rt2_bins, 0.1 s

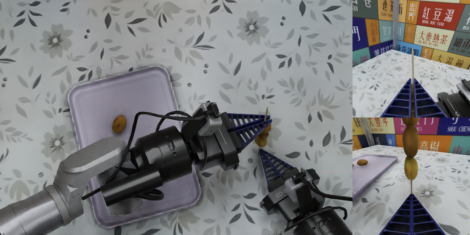R 349 -151 39, 85 49 -20, 50 -87 0, 2. L 381 -138 179, 33 -94 -5, -93 -34 16, 6. Camera 134 28 1151, 26 -1 -97, -3 -100 0

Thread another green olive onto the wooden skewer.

0 128 128 128 128 128 128 255 129 128 130 128 127 128 240
